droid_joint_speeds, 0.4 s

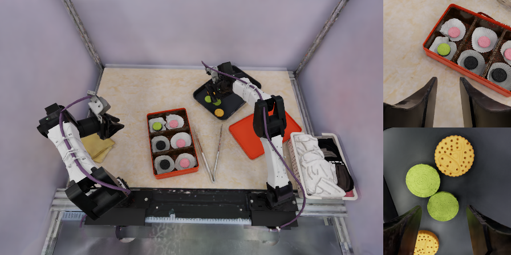R joints 21 138 116 -36 -5 -12, 524 -94 38, 43 28 -86, 56 -83 1, 59. L joints 39 68 65 -81 68 84, 236 313 253, 62 -69 -39, -75 -67 -1, 29. Camera -149 42 932, 48 0 -88, 2 -100 1

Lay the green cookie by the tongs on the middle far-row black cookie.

[0.00, -0.01, -0.01, 0.00, 0.01, 0.00, 0.29, 0.00, 0.00, 0.00, 0.00, 0.00, 0.00, 0.64]
